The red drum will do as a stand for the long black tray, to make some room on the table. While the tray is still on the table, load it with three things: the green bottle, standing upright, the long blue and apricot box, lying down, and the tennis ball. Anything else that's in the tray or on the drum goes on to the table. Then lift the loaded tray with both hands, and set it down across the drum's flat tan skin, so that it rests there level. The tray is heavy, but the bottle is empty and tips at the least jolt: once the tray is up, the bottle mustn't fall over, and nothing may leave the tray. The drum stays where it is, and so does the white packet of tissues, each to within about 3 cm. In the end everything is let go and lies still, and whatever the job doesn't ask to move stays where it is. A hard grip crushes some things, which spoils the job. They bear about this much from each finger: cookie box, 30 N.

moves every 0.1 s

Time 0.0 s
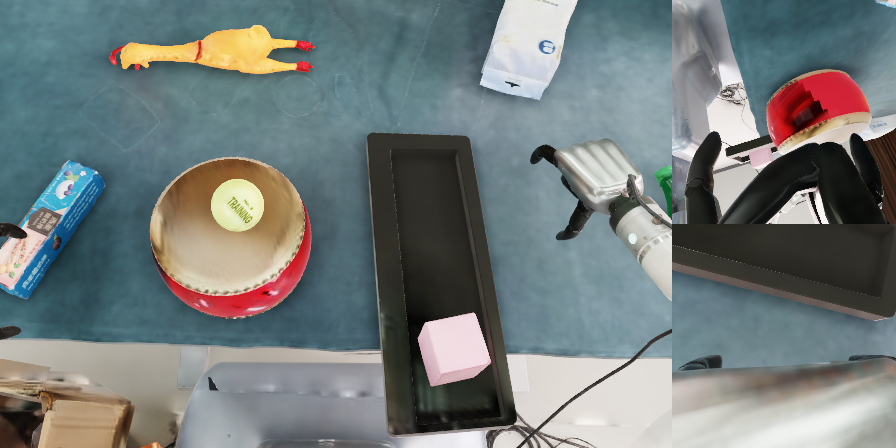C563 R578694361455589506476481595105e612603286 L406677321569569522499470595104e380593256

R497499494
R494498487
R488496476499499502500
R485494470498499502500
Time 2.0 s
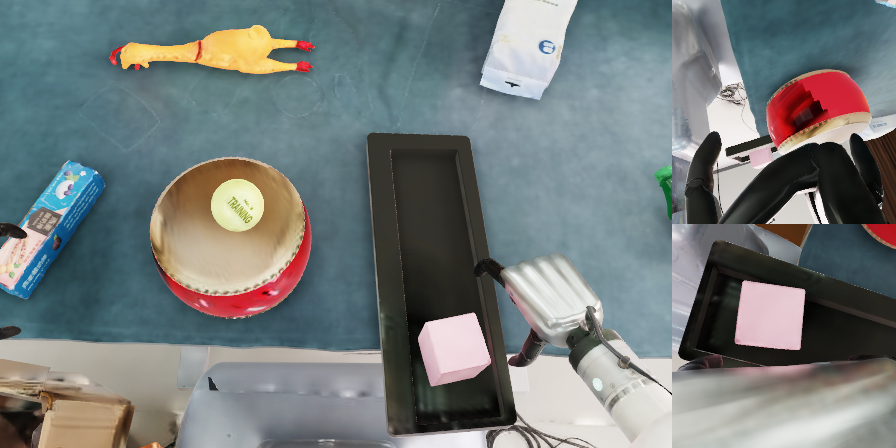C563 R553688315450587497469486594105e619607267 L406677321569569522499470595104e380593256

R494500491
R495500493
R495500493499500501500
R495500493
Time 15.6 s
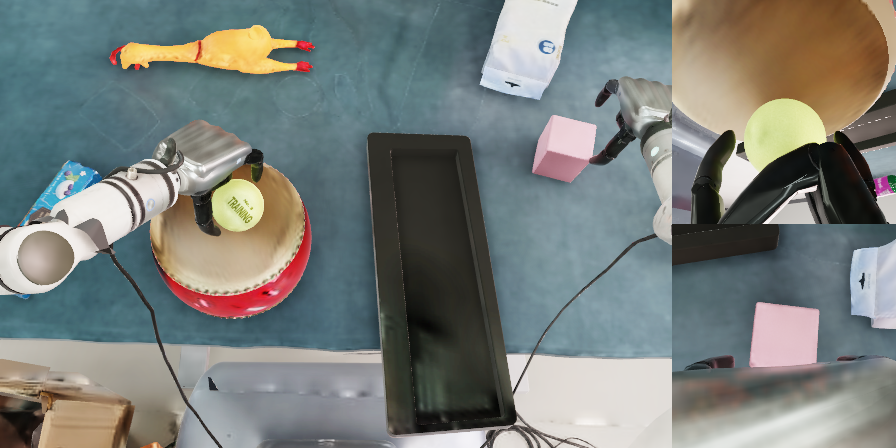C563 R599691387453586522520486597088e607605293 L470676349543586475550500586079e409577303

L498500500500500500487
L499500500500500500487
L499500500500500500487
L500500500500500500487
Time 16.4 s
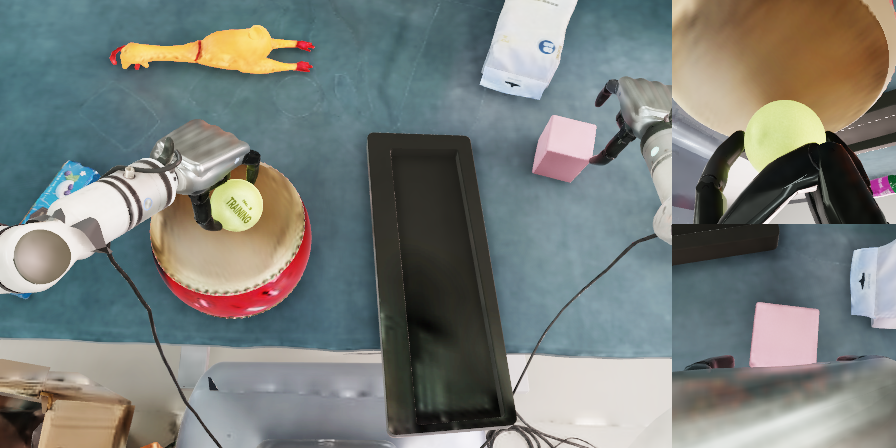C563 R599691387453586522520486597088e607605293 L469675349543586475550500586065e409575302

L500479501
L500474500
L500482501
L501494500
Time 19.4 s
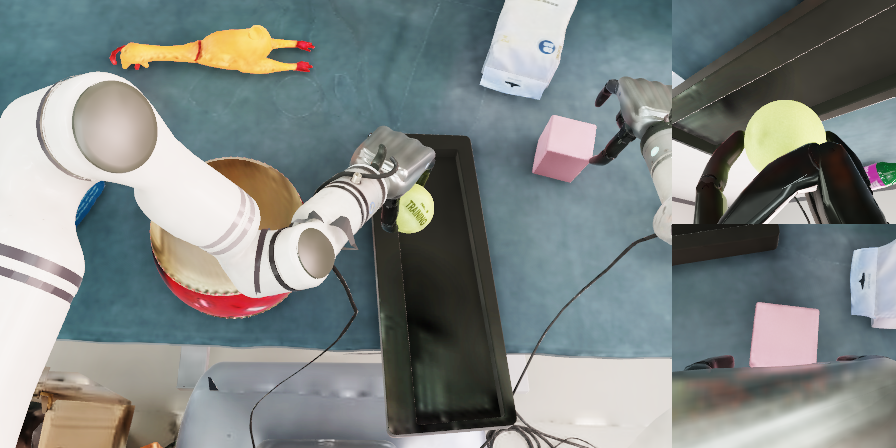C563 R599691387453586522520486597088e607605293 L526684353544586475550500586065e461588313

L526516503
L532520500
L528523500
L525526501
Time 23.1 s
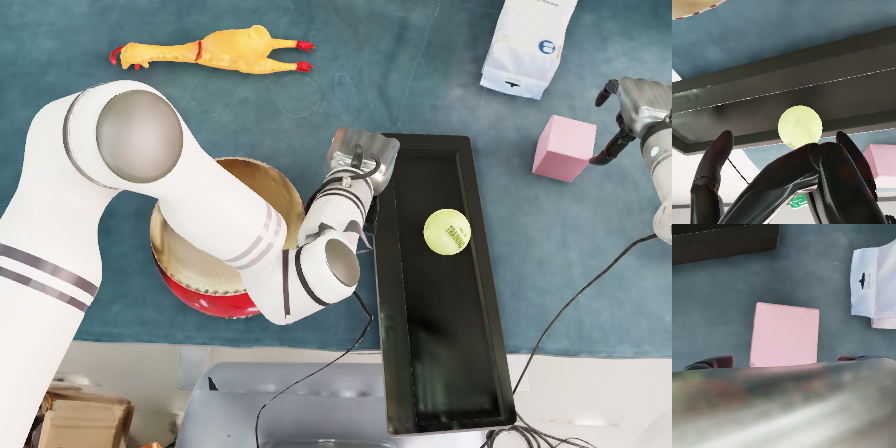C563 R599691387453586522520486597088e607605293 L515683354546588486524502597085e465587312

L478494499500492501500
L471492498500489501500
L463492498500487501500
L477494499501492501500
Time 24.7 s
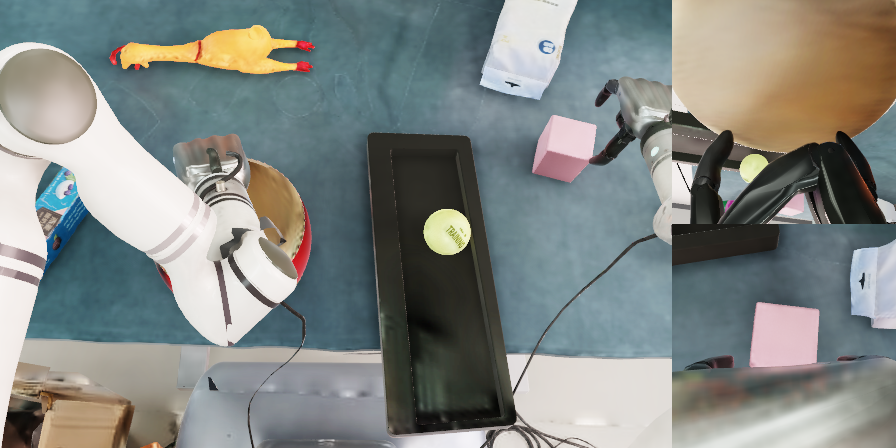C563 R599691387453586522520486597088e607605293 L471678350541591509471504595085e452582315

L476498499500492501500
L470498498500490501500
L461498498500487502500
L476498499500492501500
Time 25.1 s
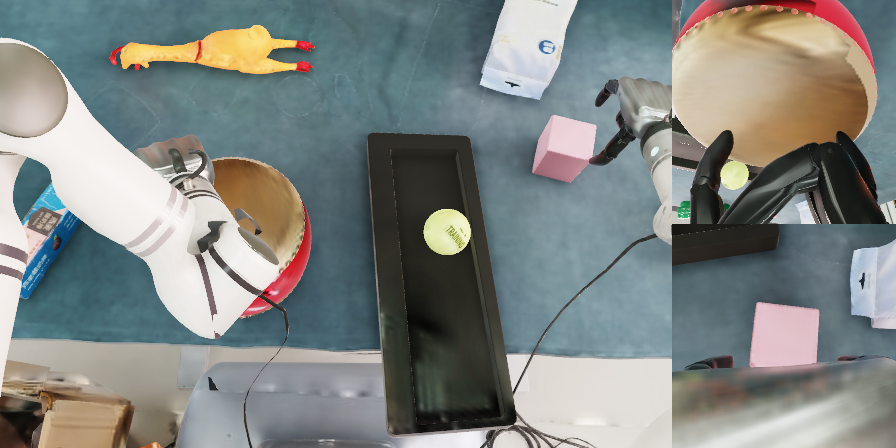C563 R599691387453586522520486597088e607605293 L459677350538591514457504590085e447582315

L476499499500492501500
L469500499500489501500
L461500498500487502500
L475499499501492501500
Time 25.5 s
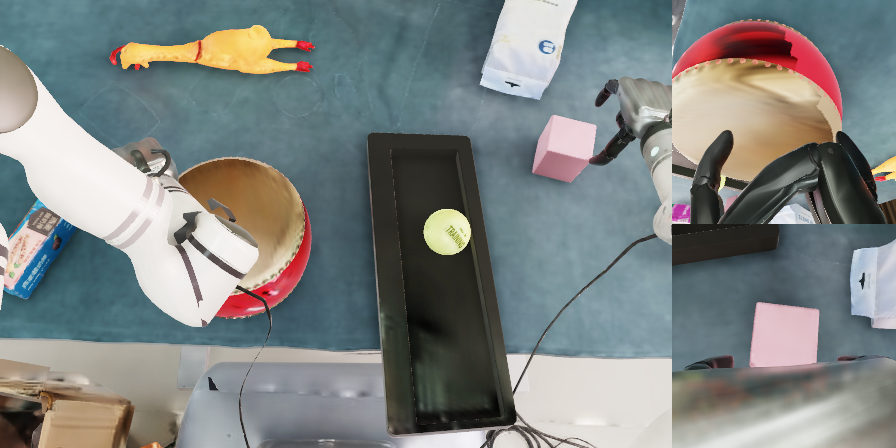C563 R599691387453586522520486597088e607605293 L447677349535592519445504583085e442582315

L475499499501492501500
L469501499500489501500
L461501499500486502500
L476500500500492501500
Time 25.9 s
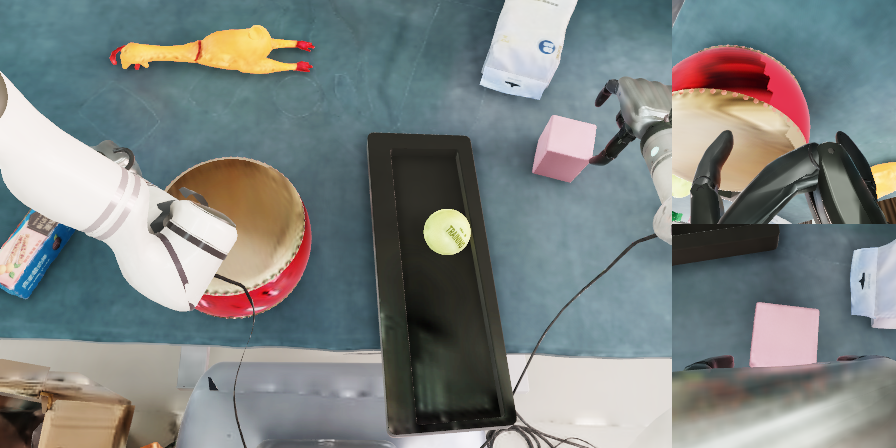C563 R599691387453586522520486597088e607605293 L436678348530592523434503575085e436583315

L476501499500492501500
L469503500500490501500
L461504499500487502500
L475502499500492501500
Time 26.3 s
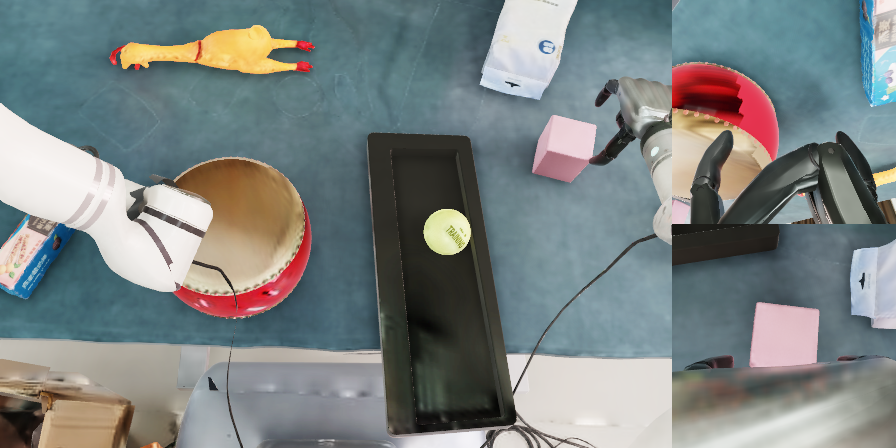C563 R599691387453586522520486597088e607605293 L424679348525593527424502565085e431584314

L476503499499492501500
L470505500500490501500
L463506500500487502500
L476504500500492501500
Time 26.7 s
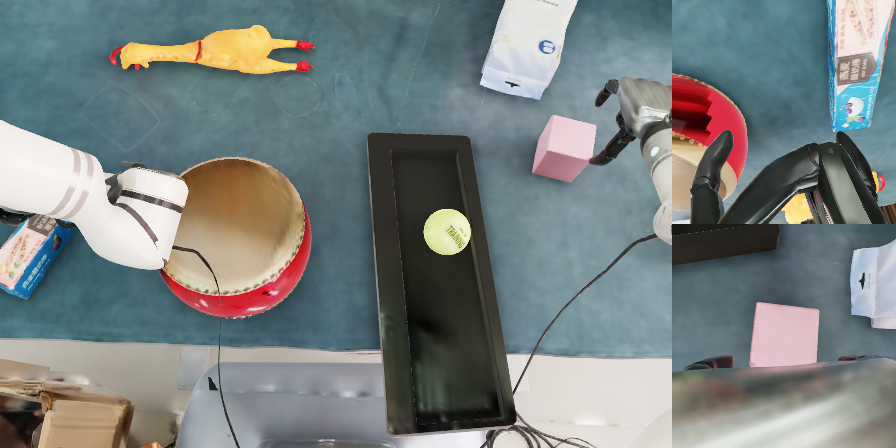C563 R599691387453586522520486597088e607605293 L414681348521594529417501556085e427585313

L477507501500493501500
L471511502500491501500
L466513502500489501500
L479508501500493500500
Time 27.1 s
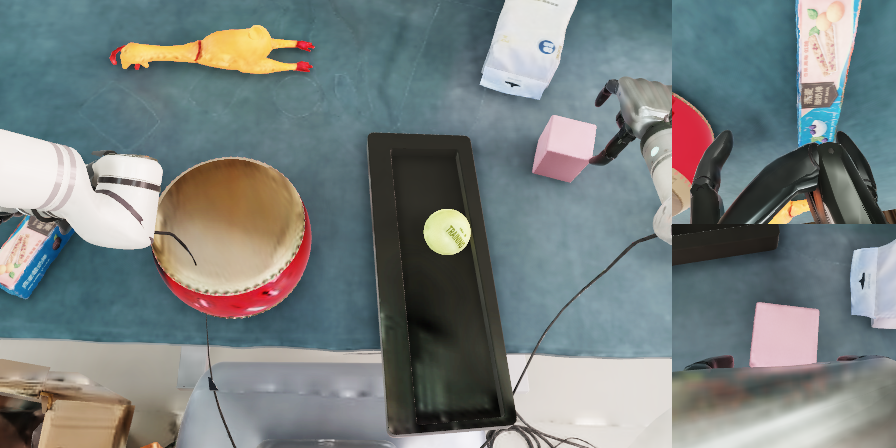C563 R599691387453586522520486597088e607605293 L402685349516594531410500544085e423589313

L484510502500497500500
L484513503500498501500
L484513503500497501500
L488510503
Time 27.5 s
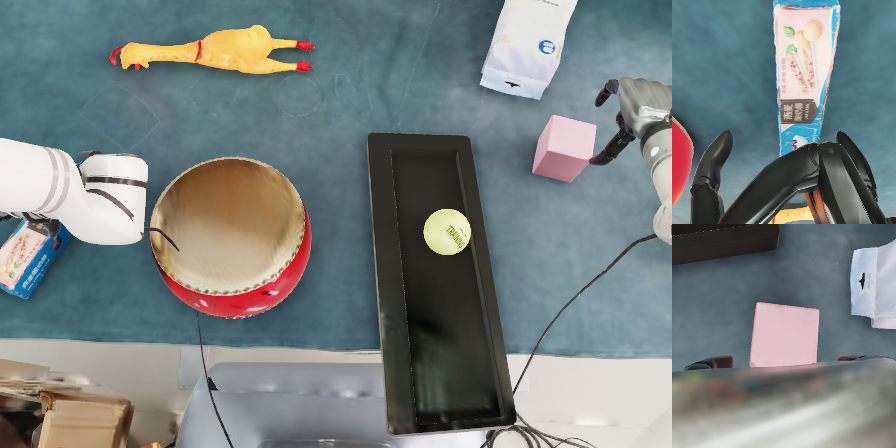C563 R599691387453586522520486597089e607605293 L396690350514594531409500541085e421593312

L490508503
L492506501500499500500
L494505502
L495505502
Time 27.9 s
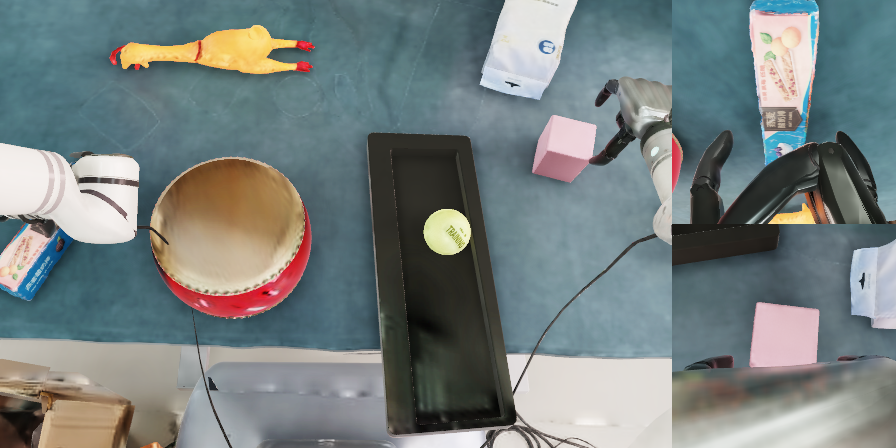C563 R599691387453586522520486597089e607605293 L394692350514594532408500540085e420595312

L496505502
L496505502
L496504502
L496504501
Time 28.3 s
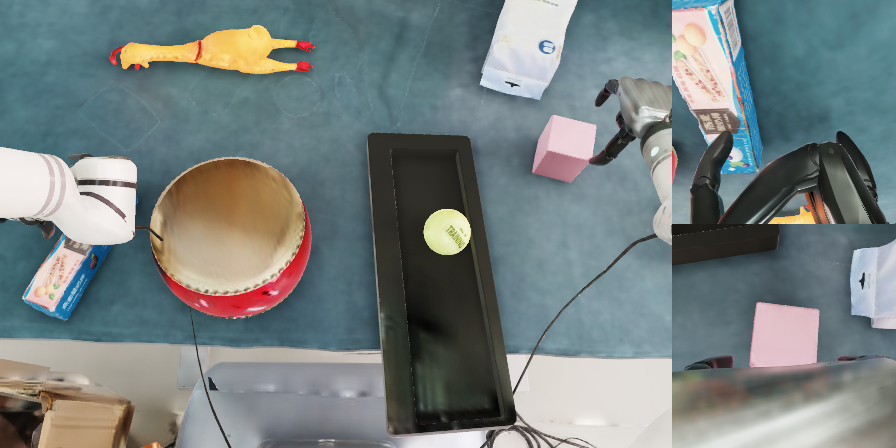C563 R599691387453586522520486597089e607605293 L393694351514594532408500540085e420597312

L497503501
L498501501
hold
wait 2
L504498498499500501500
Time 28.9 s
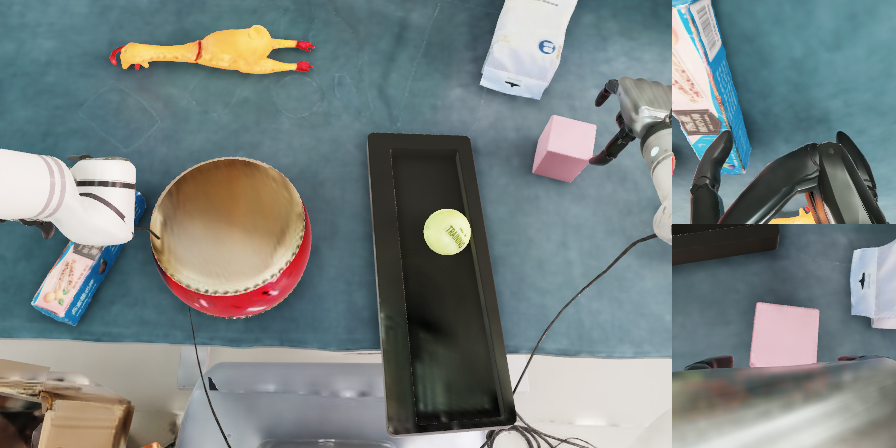C563 R599691387453586522520486597089e607605293 L392695351514594531408500540085e420597312

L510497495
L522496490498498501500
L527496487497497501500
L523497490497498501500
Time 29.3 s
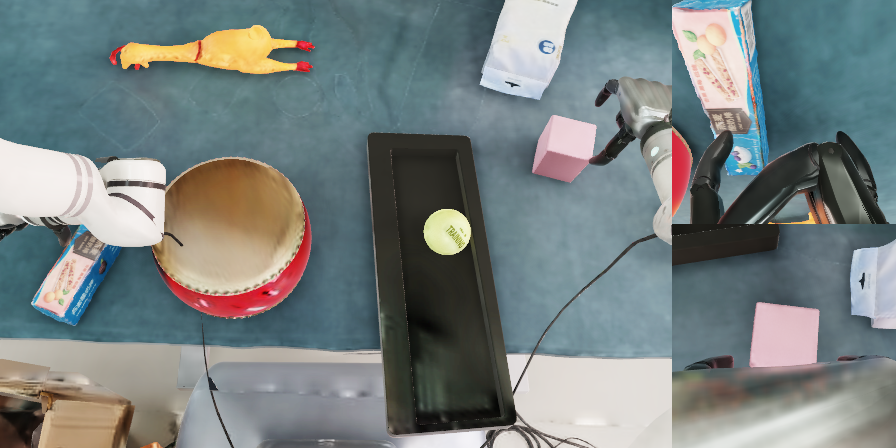C563 R599691387453586522520486597089e607605293 L400693347511595528407500538085e425598313

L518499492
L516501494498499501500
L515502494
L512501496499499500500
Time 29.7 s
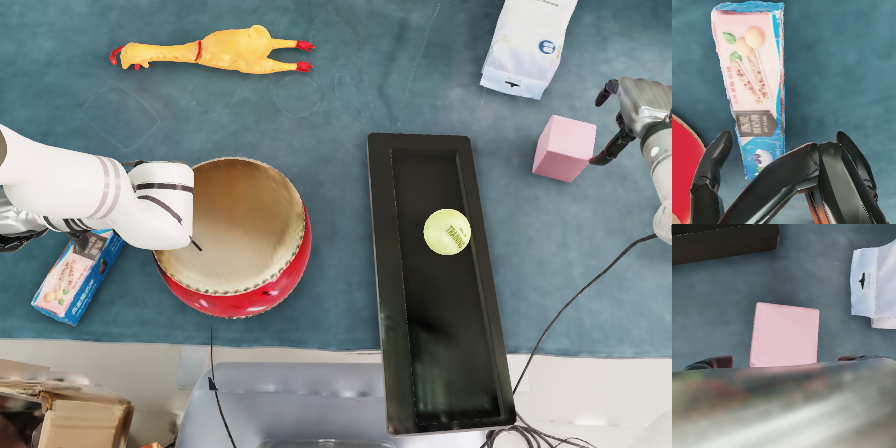C563 R599691387453586522520486597089e607605293 L406694344510596526407500536085e429599314

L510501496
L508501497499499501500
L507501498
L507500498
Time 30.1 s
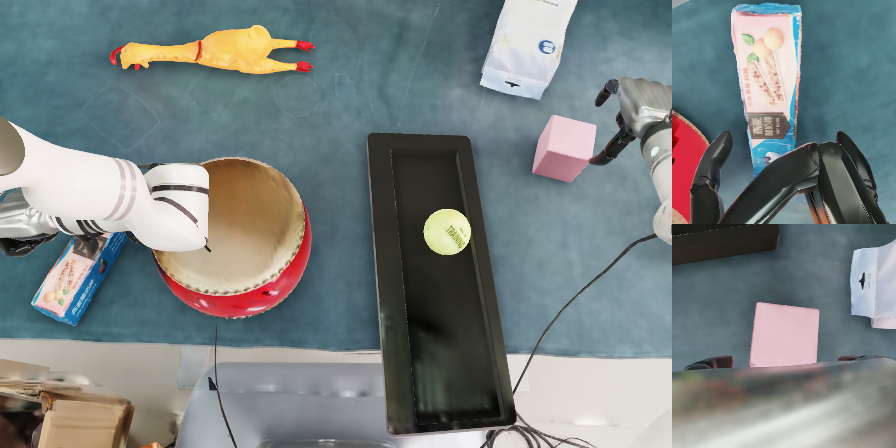C563 R599691387453586522520486597089e607605293 L409694343509596525407499536085e432601315

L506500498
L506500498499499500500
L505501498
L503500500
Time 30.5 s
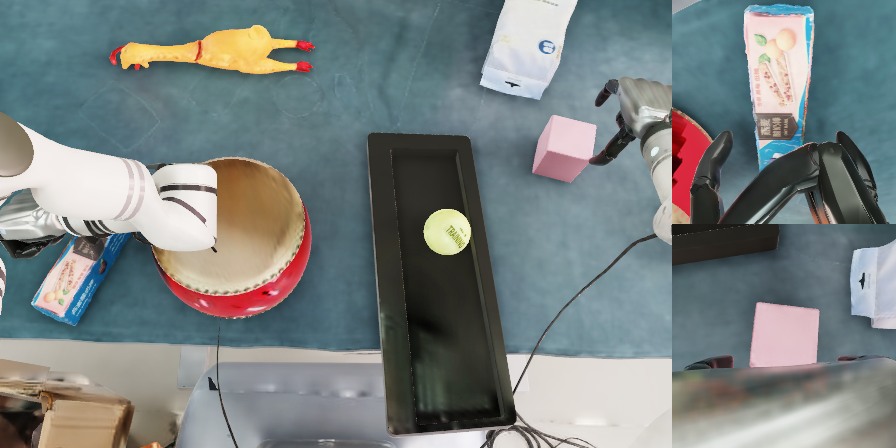C563 R599691387453586522520486597089e607605293 L411694342509597524406500535085e433601315

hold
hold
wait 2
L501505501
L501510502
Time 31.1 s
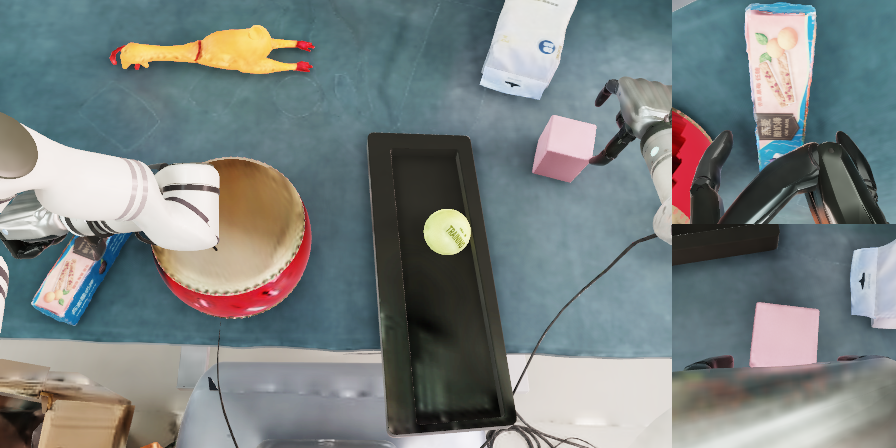C563 R599691387453586522520486597089e607605293 L411695343509597524406500535085e434603315

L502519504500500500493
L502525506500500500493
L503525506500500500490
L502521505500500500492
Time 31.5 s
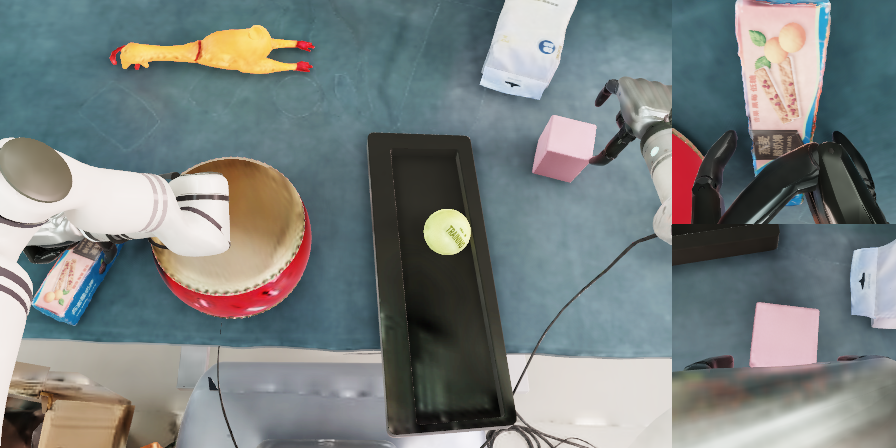C563 R599691387453586522520486597089e607605293 L412704345509597524406500534078e437610314

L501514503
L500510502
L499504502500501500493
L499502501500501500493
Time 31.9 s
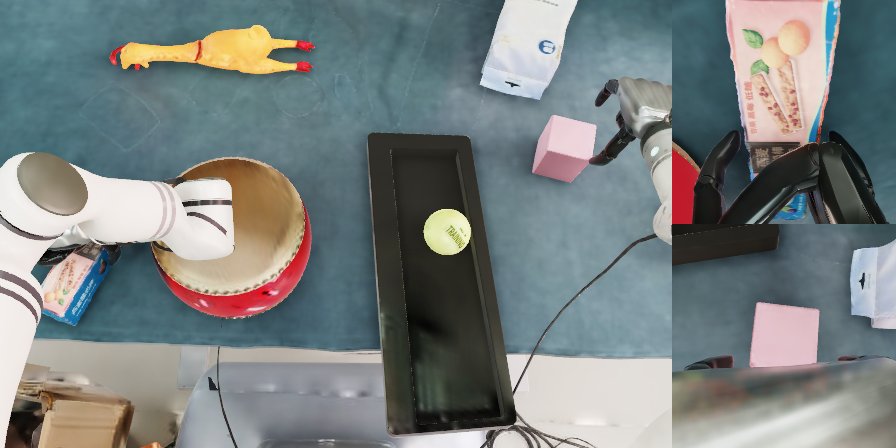C563 R599691387453586522520486597089e607605293 L412708346509597524406500535071e439614313

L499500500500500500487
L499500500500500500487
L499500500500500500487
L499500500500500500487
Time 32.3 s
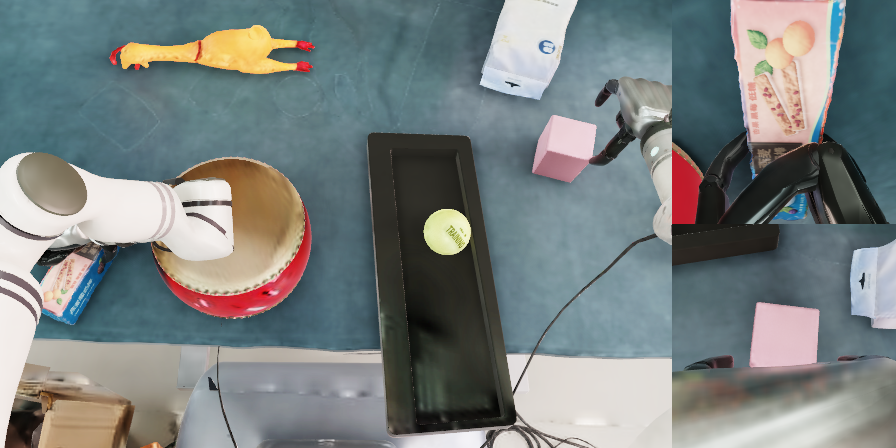C563 R599691387453586522520486597089e607605293 L412708346509597524406500535052e439614313

L500500500500500500487
L500500500500500500487
L500500500500500500493
L500500500500500500493
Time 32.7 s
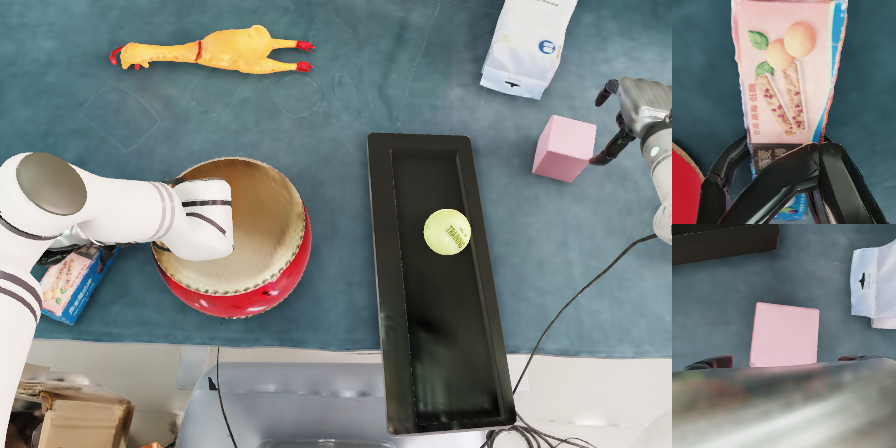C563 R599691387453586522520486597089e607605293 L412708346509597524406500535046e438613313

L500494500500500500493
L500488500
L500478501
L500473501
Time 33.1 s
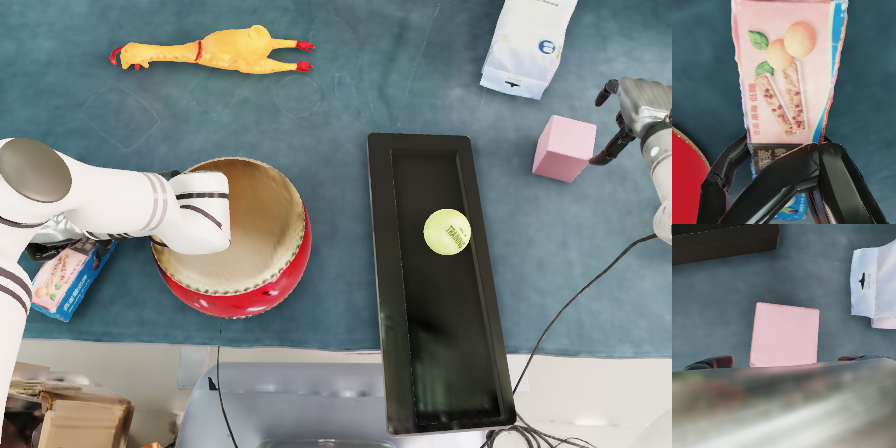C563 R599691387453586522520486597089e607605293 L412702346509597524406500535046e437610314

L500482502
L500494501
hold
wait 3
L502494502501502500490
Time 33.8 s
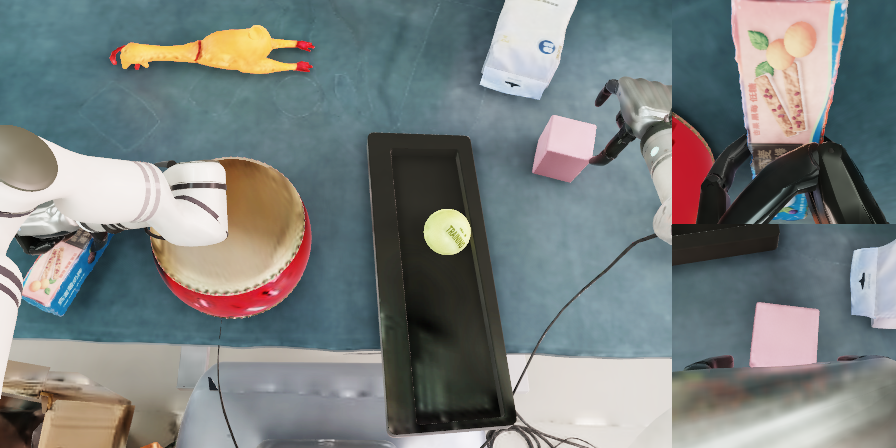C563 R599691387453586522520486597089e607605293 L412699346509597524406500535046e436606315

L503488505501505500490
L505476512500511500490
L508467516500516500490
L513461518501518501490
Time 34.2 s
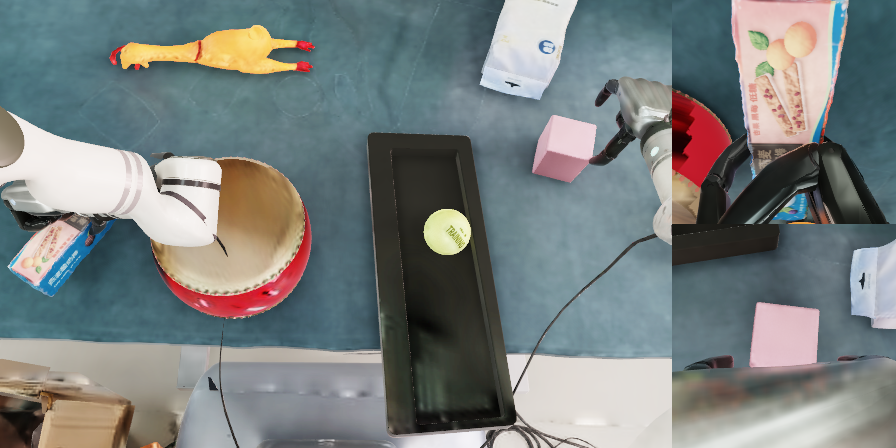C563 R599691387453586522520486597089e607605293 L415689350513597522414500551046e432597315

L517461517501519501490
L523463516501520500490
L527465514501520500490
L533469511501520500490
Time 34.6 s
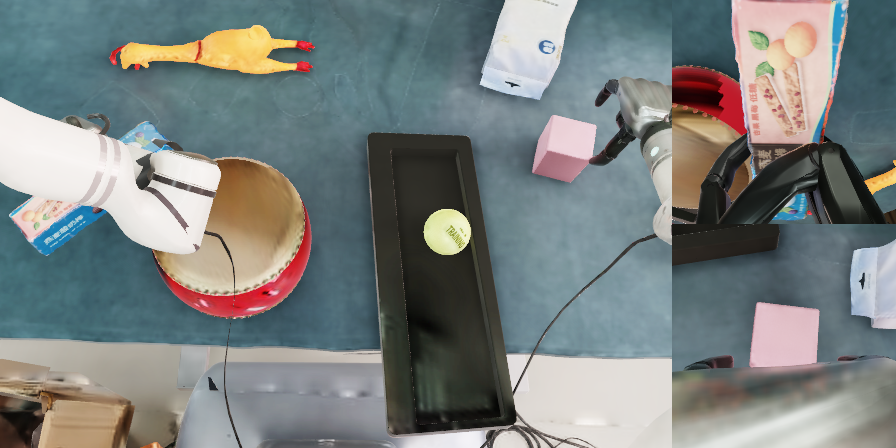C563 R599691387453586522520486597089e607605293 L425674355518597518431499573046e431584314

L535472509501519500490
L535477506500518500490
L534481504500517500490
L527487502500513500490
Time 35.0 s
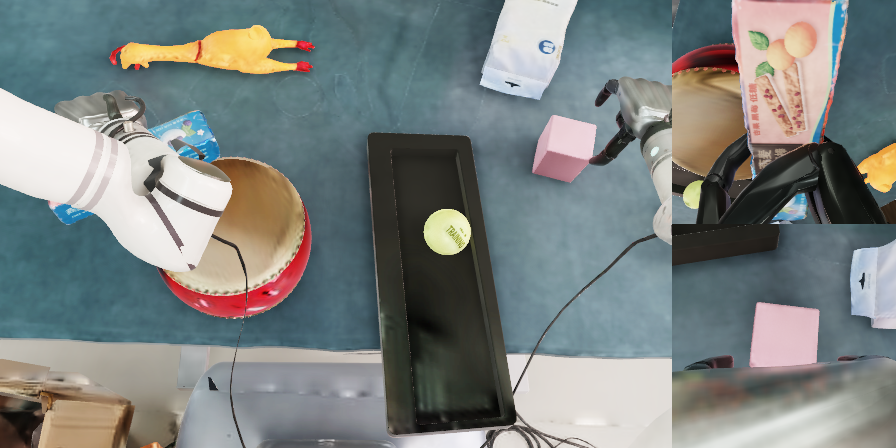C563 R599691387453586522520486597089e607605293 L439666357522597513451499587046e433577313

L527489501501512500490
L531490500501514500490
L528491500500513500490
L528493498500513500490
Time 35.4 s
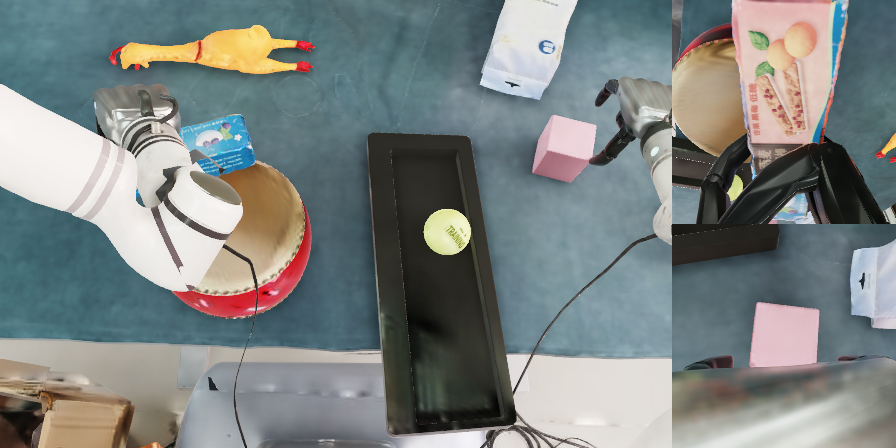C563 R599691387453586522520486597089e607605293 L450662357524597509467499594046e436574312

L532493496500515500490
L528495497500513500490
L528496496500513500490
L532497494500515500490
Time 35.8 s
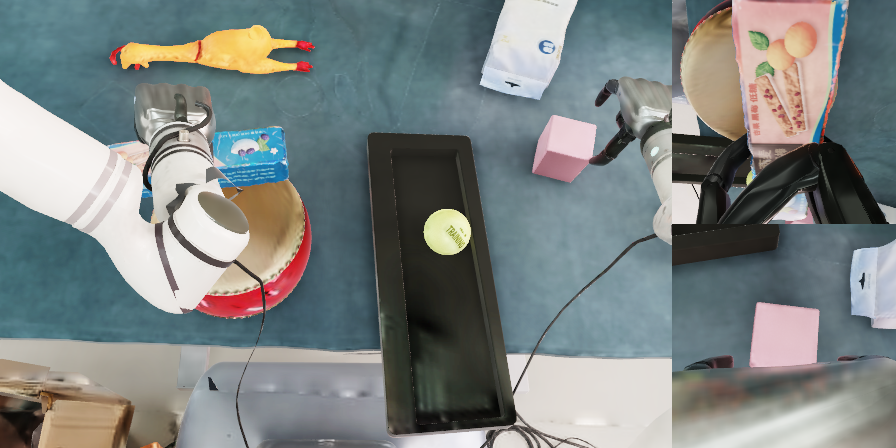C563 R599691387453586522520486597089e607605293 L461660355525597504486499599046e438572312

L529498495500513499490
L528499493500512500490
L532500491500515500490
L528500493500513500490
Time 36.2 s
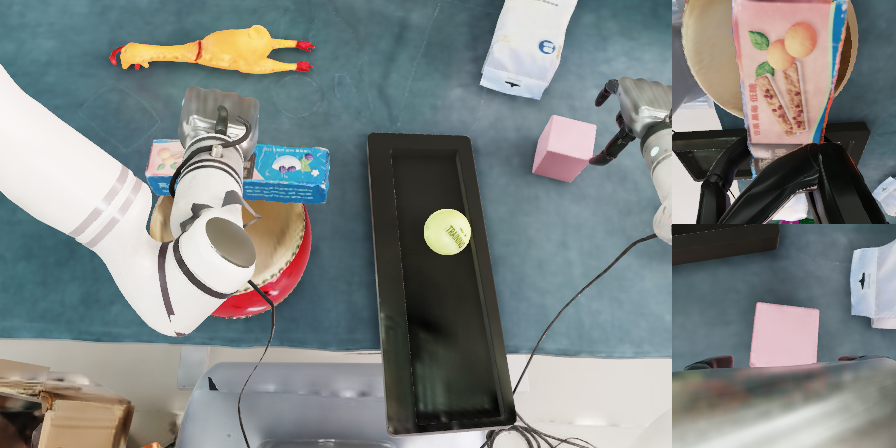C563 R599691387453586522520486597089e607605293 L473660352526597499505499600046e442572312

L527502492500513500490
L532503490500515500490
L527503491500513500490
L525504491500512500490
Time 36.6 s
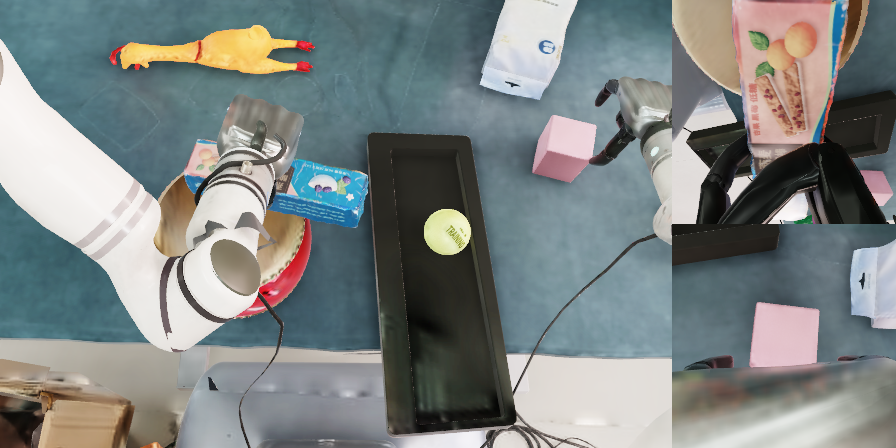C563 R599691387453586522520486597089e607605293 L483660348526596495521499598046e444572312

L529506488500515501490
L525505489500513501490
L524506489500513500490
L528508487500515500490
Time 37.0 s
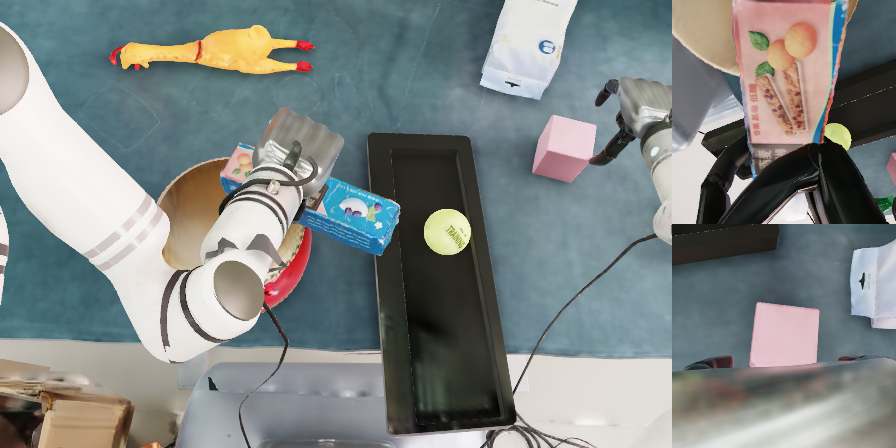C563 R599691387453586522520486597089e607605293 L495663344524597490541499591046e447574313

L524507488500513500490
L523507488500513501490
L526510487500515501490
L523508488500512500490
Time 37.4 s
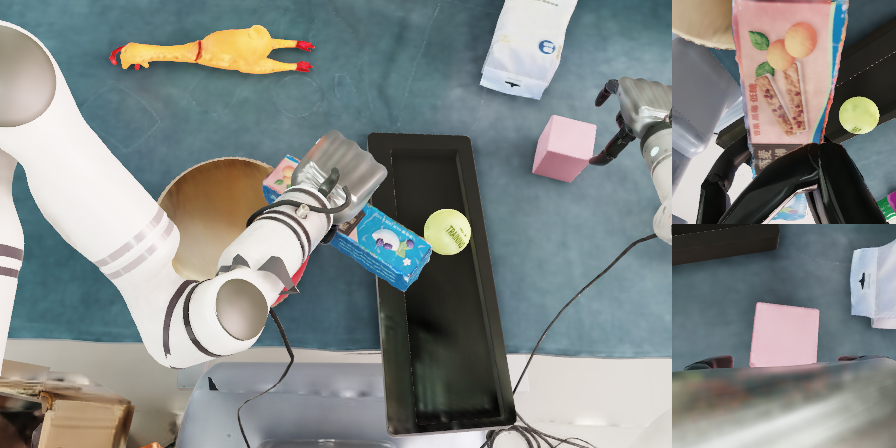C563 R599691387453586522520486597089e607605293 L505666338521597486558499582046e449577314

L522509488500512500490
L526512486500516500490
L521510488500513500490
L519511489500512501490
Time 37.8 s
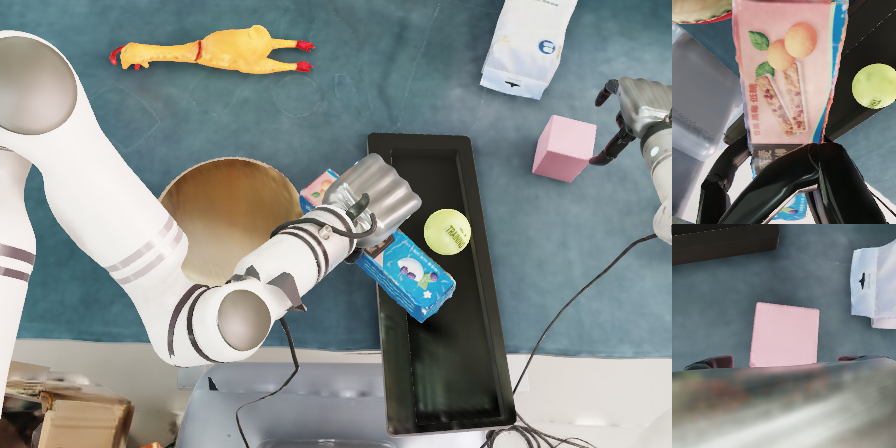C563 R599691387453586522520486597089e607605293 L513669333519597482570499571046e451579314

L524514486500515501490
L520512486500513500490
L518514487500513500490
L521518487500515500490
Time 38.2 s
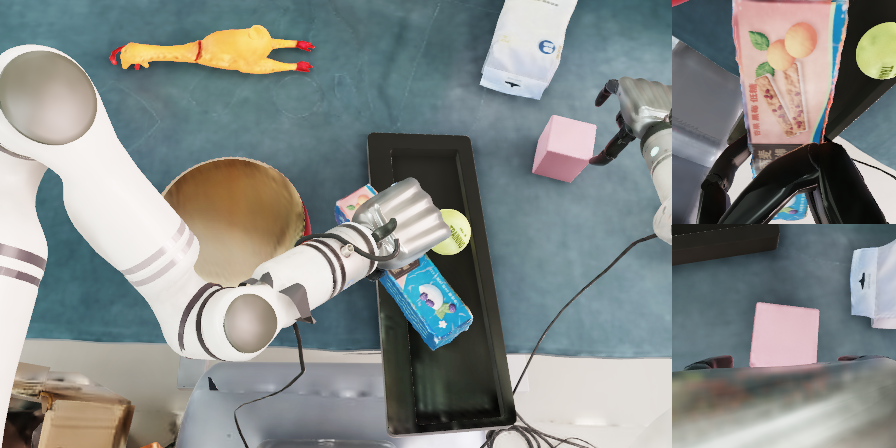C563 R599691387453586522520486597089e607605293 L523675328515597479584499555046e452584315

L517515487499512500490
L515517488500512501490
L519521487501515501490
L514518487500513501490
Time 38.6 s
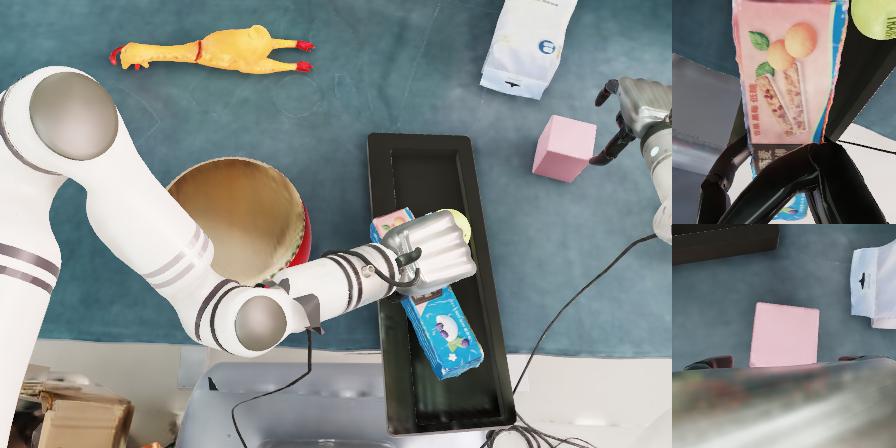C563 R599691387453586522520486597089e607605293 L530682322510597477592500538046e453589315

L512520488500513500490
L514526489500515500490
L509522489499512501490
L506523491500512500490
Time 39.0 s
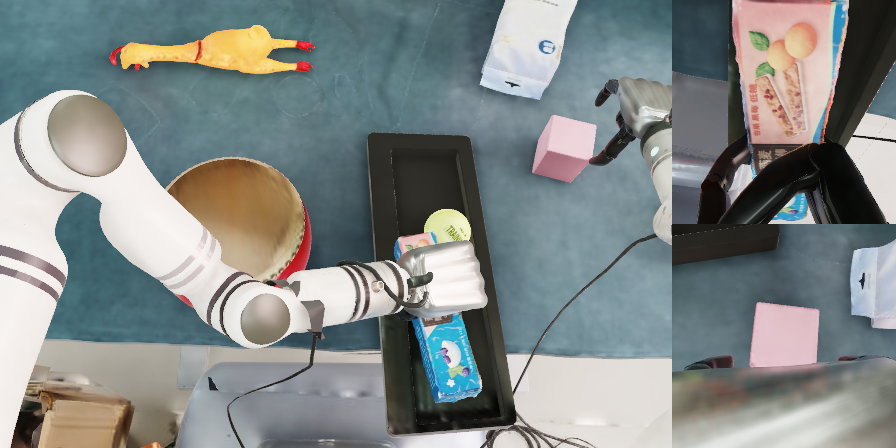C563 R599691387453586522520486597089e607605293 L535690319506597475598500521046e452597316

L507529492500514500490
L504532491500513501490
L502527494500509501490
L501520497500504500490
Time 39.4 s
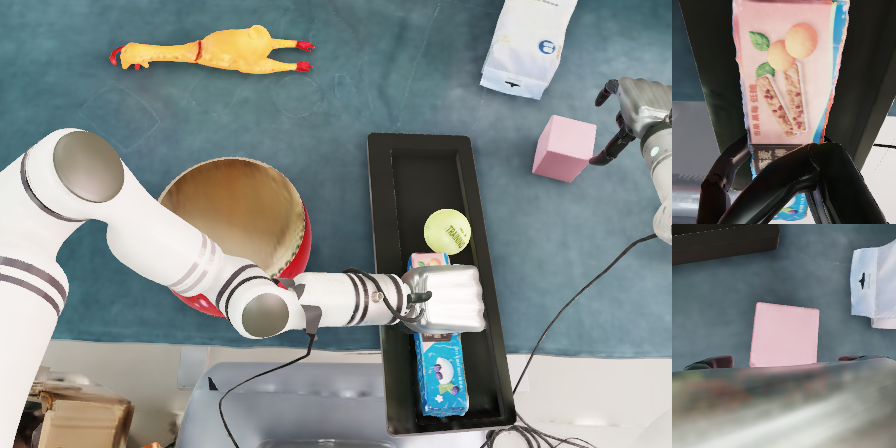C563 R599691387453586522520486597089e607605293 L536701316502597474600500507046e448607315

L500515498
L500509499
L500506500
L500503500500501500537
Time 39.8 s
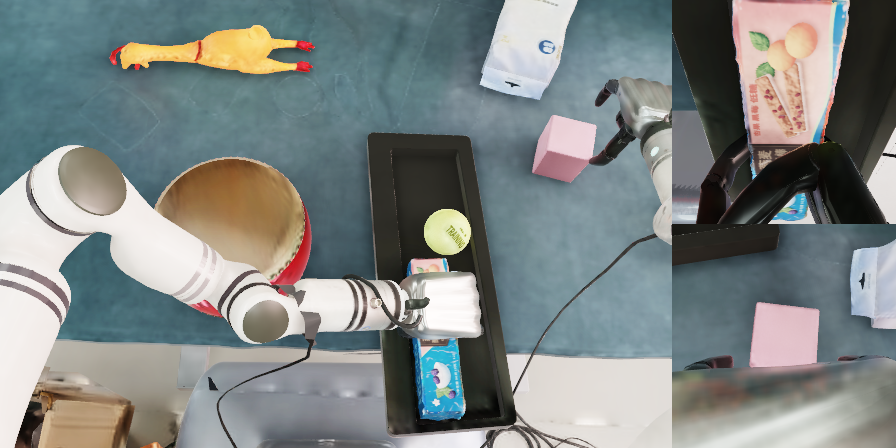C563 R599691387453586522520486597089e607605293 L536705316502597474600500506049e448611314

L500502500500501500537
L500501500500500500522
L500500500500500500505
hold
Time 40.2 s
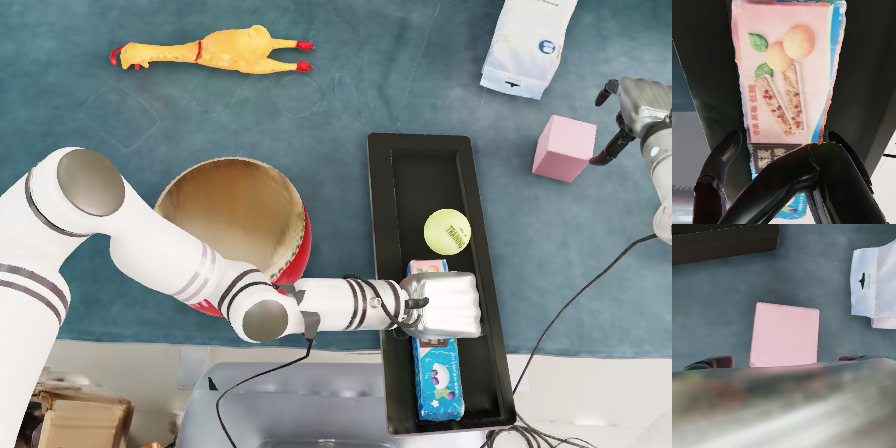C563 R599691387453586522520486597089e607605293 L536705316502597474600500506071e447612314

hold
hold
L500488503
L500476506
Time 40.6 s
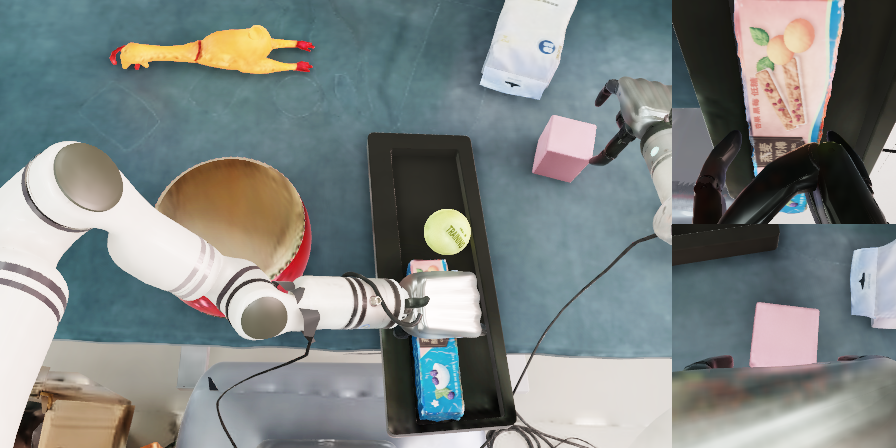C563 R599691387453586522520486597089e607605293 L536704316501596474600500505071e447610314

L500470510
L499470509
L500482505
L500494503
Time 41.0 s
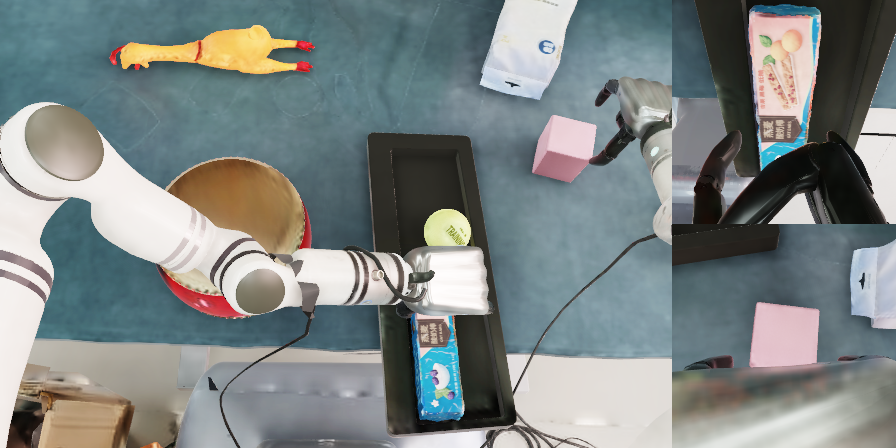C563 R599691387453586522520486597089e607605293 L536693319502597475600500506071e446600316

hold
hold
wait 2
R505500496499503500500 L496497505501499500495
R509500493497505499500 L492495510502499500495
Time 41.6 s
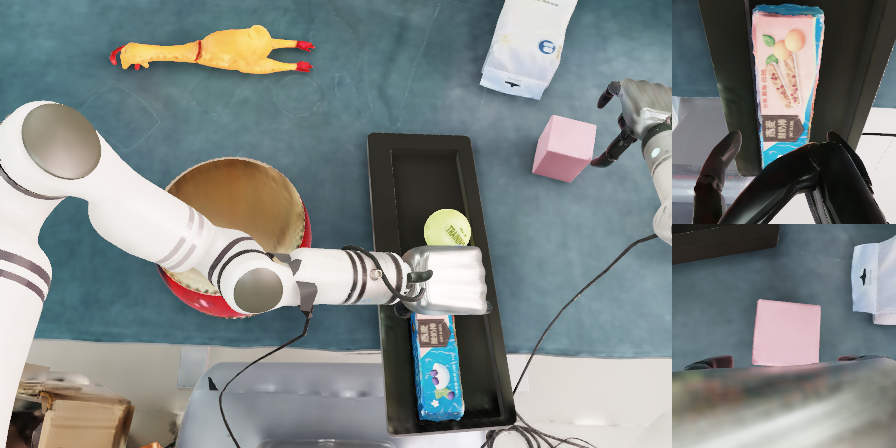C563 R599691387454586522522487597089e607605293 L536693319502597474600500506071e446600316

R515499488495509499506 L484491519504499500493
R519498486495512500506 L479488524505498501495
R517498488496511500500 L483489521504498501500
R516498488496510499500 L483490521504499501500
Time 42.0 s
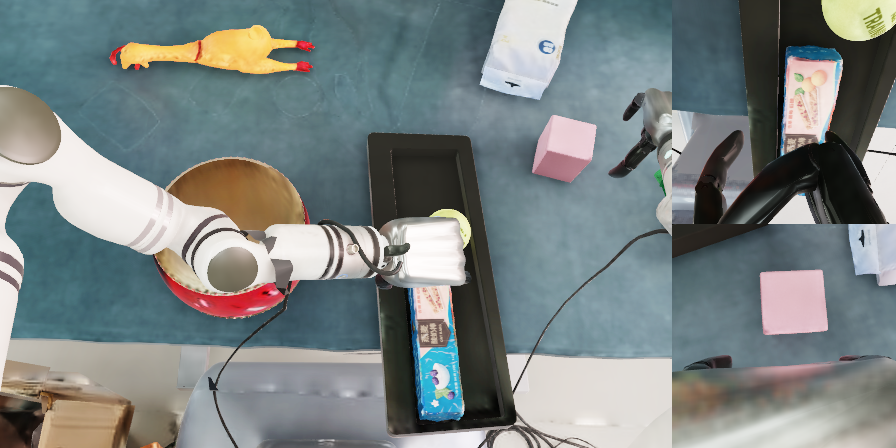C563 R607691381458588523537494593091e607599294 L528688328501598481600500508067e439596316

R517499486495511499500 L480489523504499501500
R520499485494512500500 L479487527505498500500
R520498485495512500505 L479487526505499500493
R520498485495513499505 L478488526505499501493
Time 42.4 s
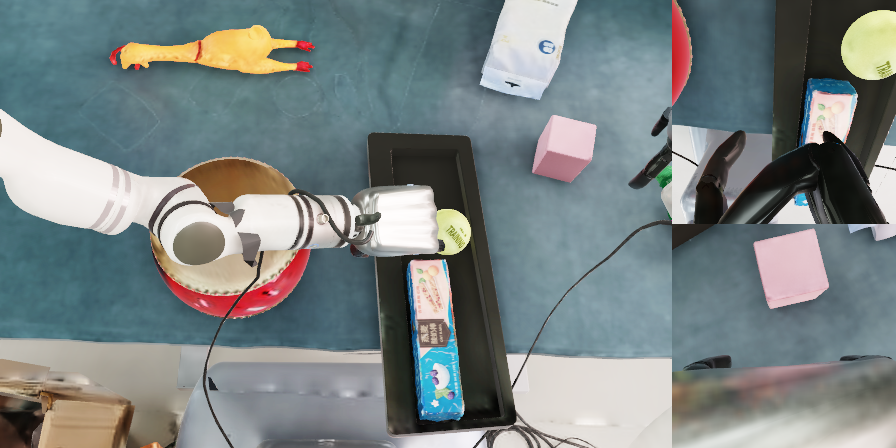C563 R614690375462590522550500587092e606594296 L521684337501599485600500510064e431594315

R520499485494512499500 L478488527506498501500
R519499485494512499500 L478488527506498500500
R521499485495513499500 L478488527505499500500
R520499485495512499500 L477489528506499501500
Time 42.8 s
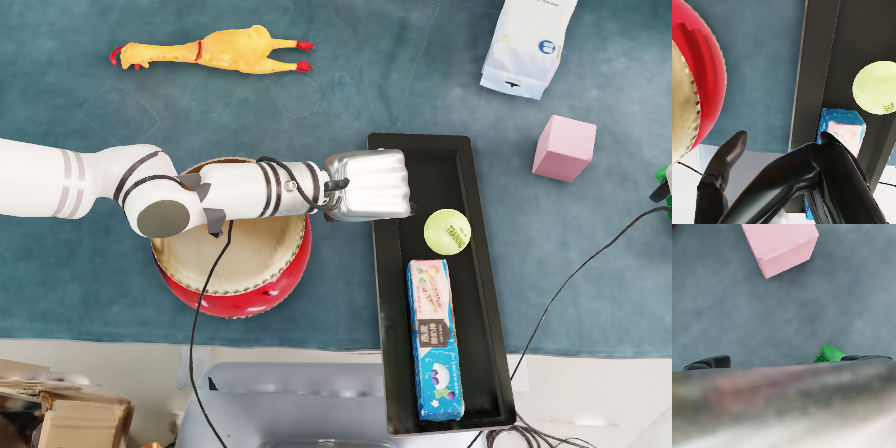C563 R622691368467592521566507575093e604590298 L511679349501600493599499512060e420594312

R520499486495512499500 L476492529507499502500
R521498487495512499500 L476494528506499501500
R520499487495512499500 L476494530508500502500
R514498492498508499500 L484496520506500502500
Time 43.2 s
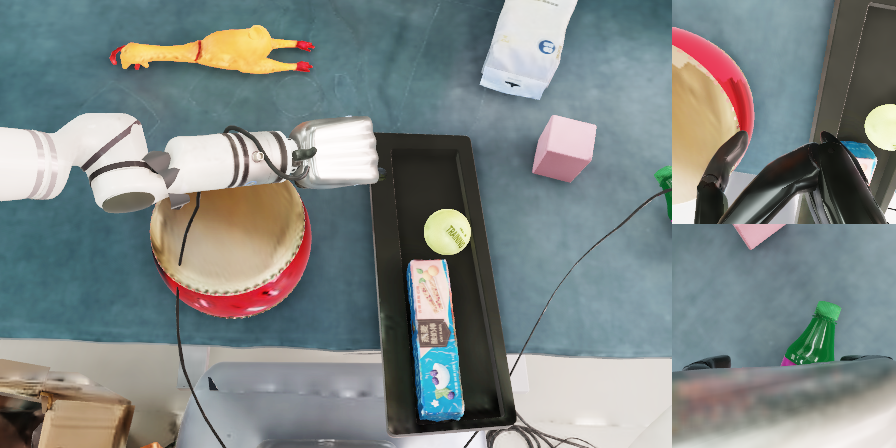C563 R630690362471594519577511563093e602588300 L502677360500600500599500515060e418591311

R517499490497510499500 L494498509
R520501485494512499500
R520500487495512499500
R515502490497510500500
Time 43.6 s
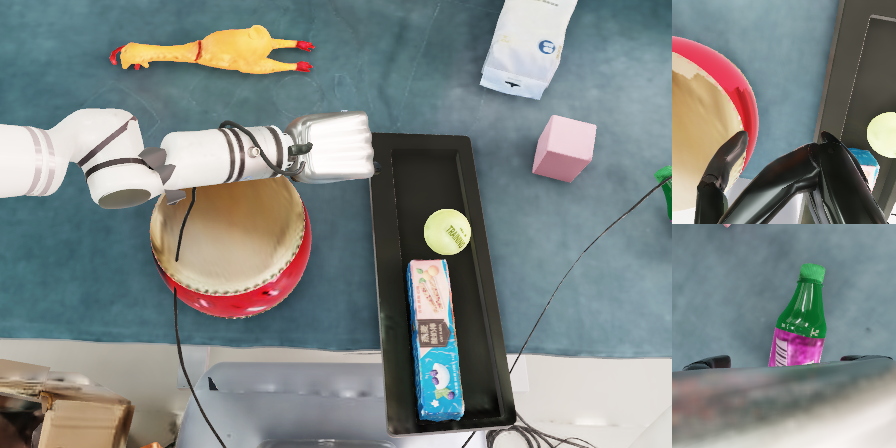C563 R637691357475595516585514550093e600589301 L501676361500600502599500515060e418590311

R513503491497508499500
R511503492497507499500
R508502494498506500500
R507501496498505500500
